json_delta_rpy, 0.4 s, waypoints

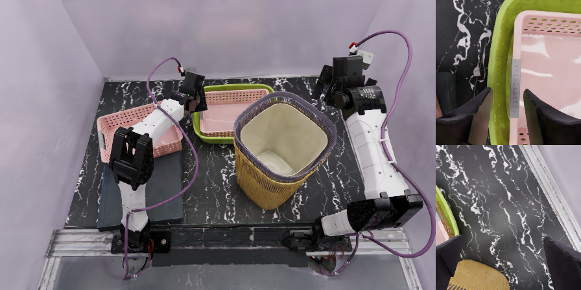R 363 -332 315, 72 -37 -59, -45 -89 0, 92. L 495 122 129, 73 -1 -69, 9 -99 10, 38. Camera -181 25 951, 51 1 -86, -1 -100 -2

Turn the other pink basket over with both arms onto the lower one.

{"right": {"position": {"x": 0.1, "y": -0.1, "z": 0.2}}, "left": {"position": {"x": 8.0, "y": -10.3, "z": -1.8}, "rotation": {"roll": -2.0, "pitch": -2.4, "yaw": -1.8}, "grip": 0.42}}
